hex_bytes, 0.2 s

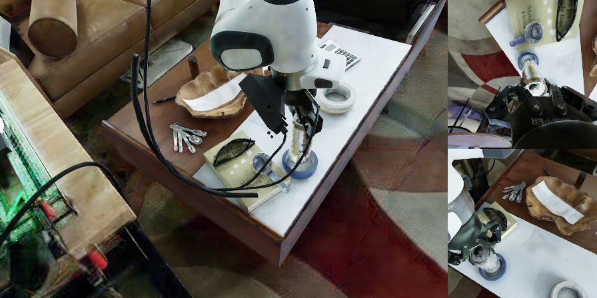R 125 558 489, 19 98 8, -36 -1 93, 53. Camera 721, -9 78 61, 99 11 0

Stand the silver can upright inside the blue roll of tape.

82380089F800800800650
